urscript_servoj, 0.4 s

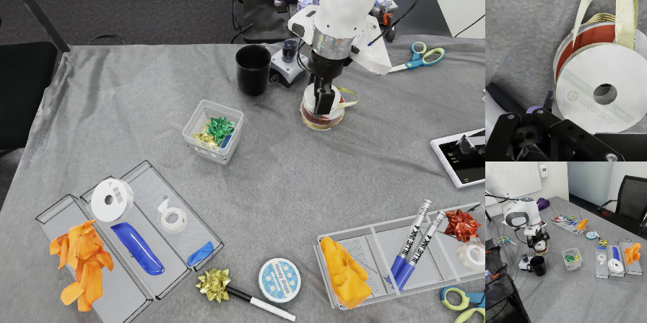R joints -22 21 5 -143 -8 164 81, 444 -121 50, -1 0 -100, 100 0 -1, 88. Camera 908 -279 634, -46 -2 -89, 0 100 -2
servoj([-0.3768, 0.3735, 0.0888, -2.4985, -0.1466, 2.8680, 1.4092])
rq_move(0)

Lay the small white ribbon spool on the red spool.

servoj([-0.3861, 0.3694, 0.0870, -2.4868, -0.1458, 2.8520, 1.3989])
